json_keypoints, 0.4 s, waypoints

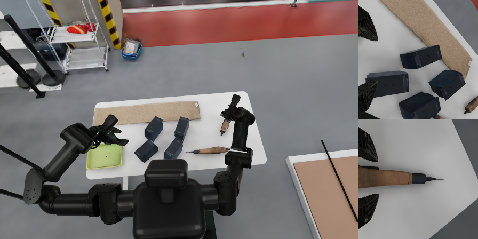R 598 -421 68, 37 -19 -91, -48 -88 -1, 57. L 415 254 253, 35 -44 -83, -79 -62 0, 69. Camera -157 -48 1408, 50 -2 -87, -6 -100 -2
{"right": {"points": [553.6, -398.3, 177.0, 616.0, -387.5, 68.0, 579.3, -455.3, 67.5]}, "left": {"points": [373.6, 306.9, 352.8, 380.1, 226.5, 253.4, 450.2, 281.5, 253.4]}}

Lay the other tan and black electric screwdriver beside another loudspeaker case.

{"right": {"points": [554.4, -397.1, 167.2, 615.9, -386.3, 57.4, 578.4, -455.0, 57.6]}, "left": {"points": [373.6, 307.3, 352.6, 379.7, 226.7, 253.3, 450.2, 281.8, 253.2]}}
